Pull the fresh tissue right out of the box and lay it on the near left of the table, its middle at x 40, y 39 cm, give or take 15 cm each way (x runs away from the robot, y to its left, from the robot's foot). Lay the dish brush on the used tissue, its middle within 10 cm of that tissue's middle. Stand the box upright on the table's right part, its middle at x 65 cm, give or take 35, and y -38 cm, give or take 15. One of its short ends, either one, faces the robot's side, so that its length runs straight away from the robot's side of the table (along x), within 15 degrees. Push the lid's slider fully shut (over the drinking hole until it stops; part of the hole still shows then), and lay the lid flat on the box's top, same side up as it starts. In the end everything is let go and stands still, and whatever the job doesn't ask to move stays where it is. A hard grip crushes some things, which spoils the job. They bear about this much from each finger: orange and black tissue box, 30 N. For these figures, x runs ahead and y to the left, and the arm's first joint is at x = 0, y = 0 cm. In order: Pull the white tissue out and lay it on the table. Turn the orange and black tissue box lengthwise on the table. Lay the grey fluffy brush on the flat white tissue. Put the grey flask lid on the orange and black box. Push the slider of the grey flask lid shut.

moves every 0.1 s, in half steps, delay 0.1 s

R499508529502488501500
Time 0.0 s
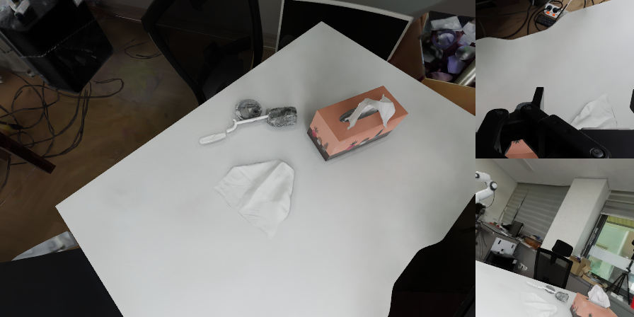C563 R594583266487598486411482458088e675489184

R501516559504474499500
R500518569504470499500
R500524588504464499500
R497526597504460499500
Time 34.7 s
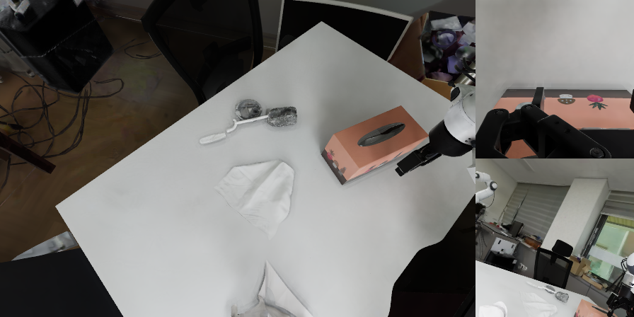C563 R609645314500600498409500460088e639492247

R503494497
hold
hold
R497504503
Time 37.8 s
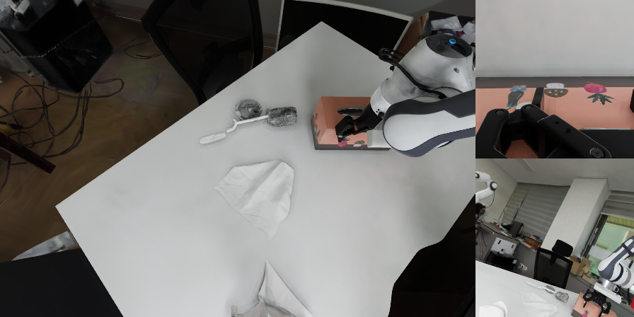C563 R585662344496600504400496506088e622515268

R473510601497550497500
R477510602497550497500
R482510601497548497500
R486510600494548498500
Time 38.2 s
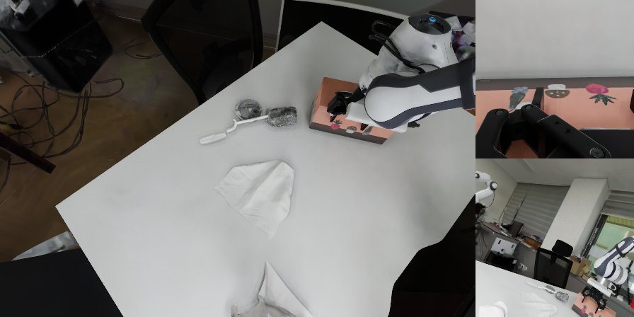C563 R582662359497600505405495532088e619523272

R492510600494548498500
R498508602496548499500
R503508601496548499500
R508508599496548499500
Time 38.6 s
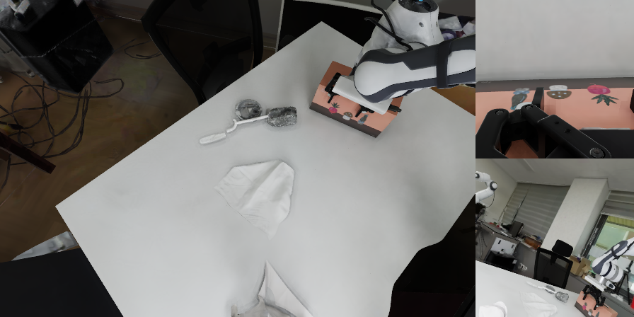C563 R583662374497600505417495556088e618532277

R514508596496546499500
R521510594496546499500
R531510589496530499500
R538508583496516499500
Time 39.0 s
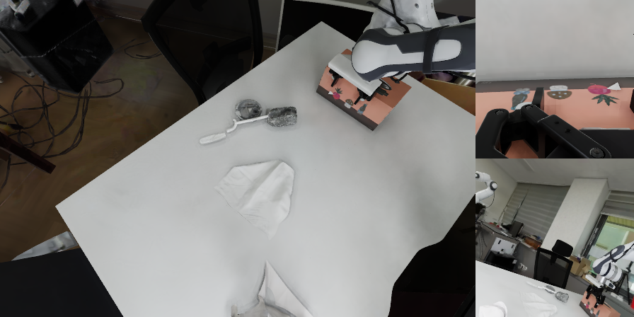C563 R587662388498600505434495575088e619543282

R511498547496504499500
R482488511
R458452485
R448418472
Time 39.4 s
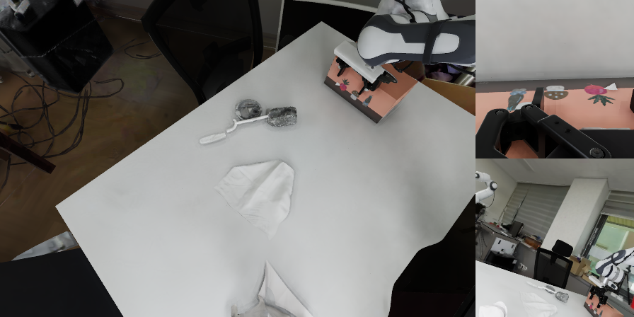C563 R592662396498600505438495578088e623551285

R454384467494498498500
R467360463494498498500
R484392462493498496500
R496432459491498495500
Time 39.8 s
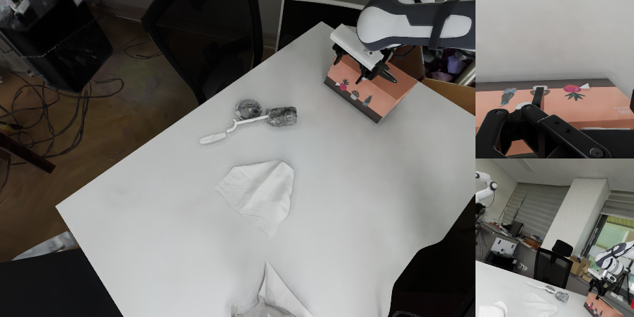C563 R586648397497600507438493578088e621546283

R500472458491498495500
R502494461491498495500
R500500465494498494500
R497496468493496496500
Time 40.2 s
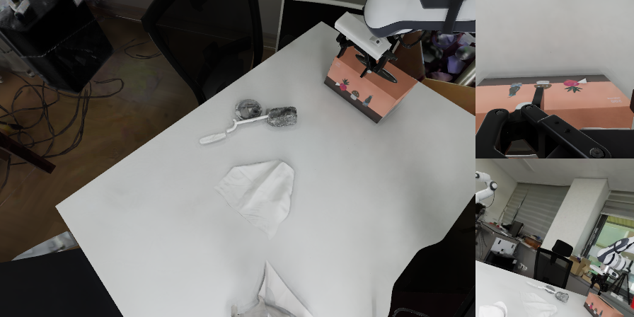C563 R586643395497600506438494578088e621541282

R494490473495496496500
R493486481
R497488489
R501494496
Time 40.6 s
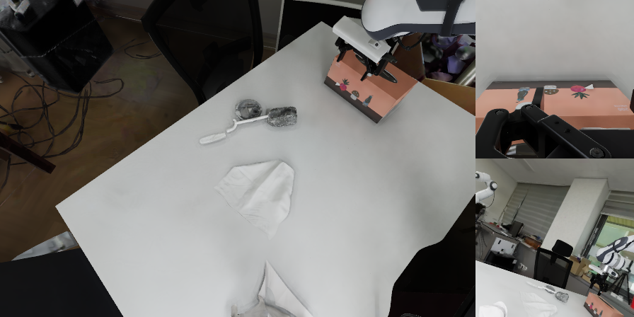C563 R585642392499600503437497578088e620539280

hold
R501504502
R499506504
R496504505
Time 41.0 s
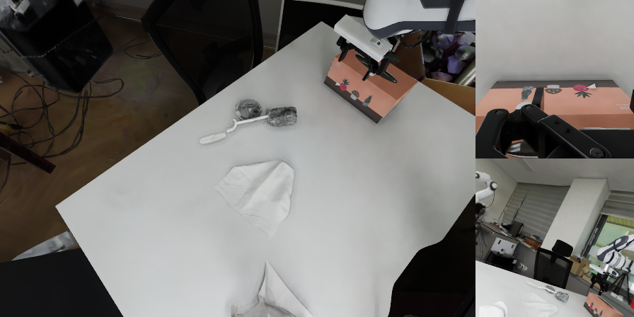C563 R586642391500600503437498578088e619538280

R496502505
R498502506
R498502506
R498502506
R498502506
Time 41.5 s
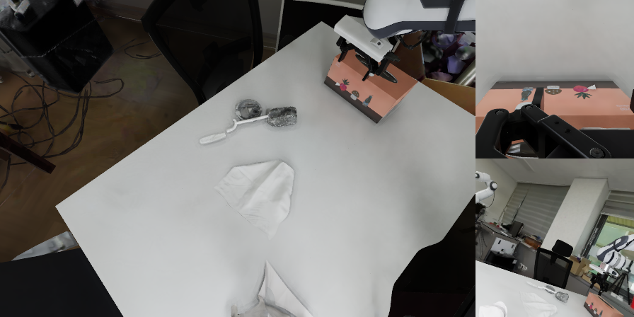C563 R586642391499600503437497578088e619538280

R471506491503512503500
R446510479504526507500
R441512476505528506500
R429514466506534506500
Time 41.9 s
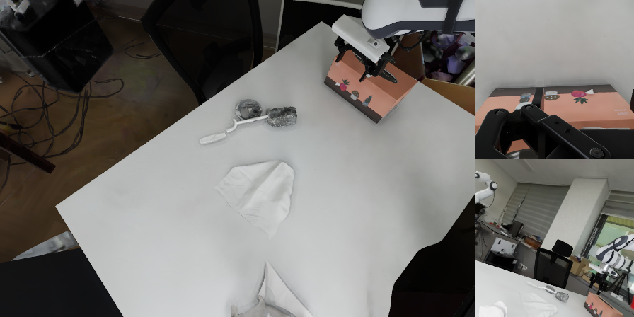C563 R582642390497600503440496580088e618538279

R422512460506538506500
R438508464506536506500
R437504460506538506500
R436502457506544506500
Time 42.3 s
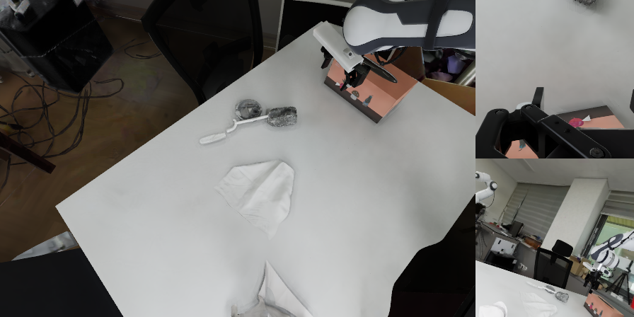C563 R570645385493600505453492588088e614537277

R454498465505536504500
R451500462506540506500
R447504461506544506500
R438510456506546508500
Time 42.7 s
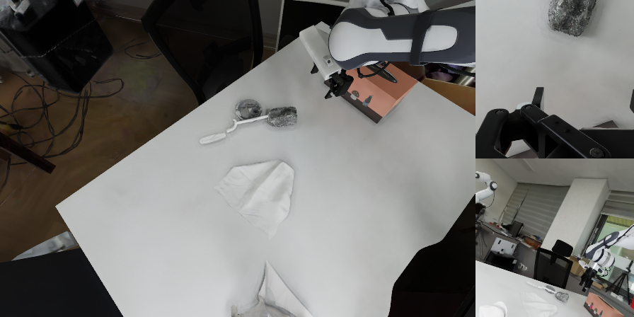C563 R561647381491599508468489594088e609536273

R434512455506542506500
R439512459506536506500
R457508468505528504500
R468508476505526504500
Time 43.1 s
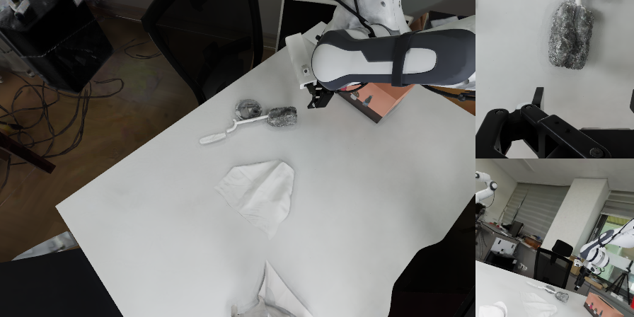C563 R550649375489599511485487598088e605536269

R477508485506524502500
R479510487506524502500
R480510490506520502500
R482510490506518502500
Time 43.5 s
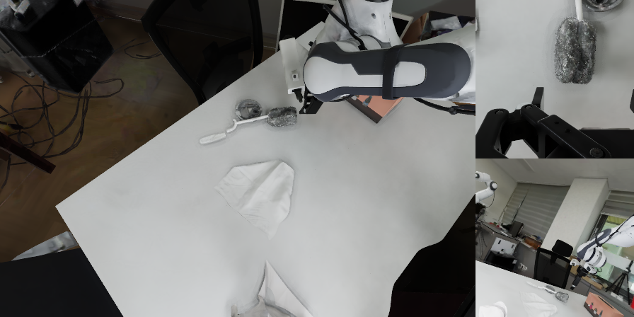C563 R546651372488598513494486599088e602536267

R483510493506516502500
R485510495506516502500
R485510495506516502500
R485510495506516502500
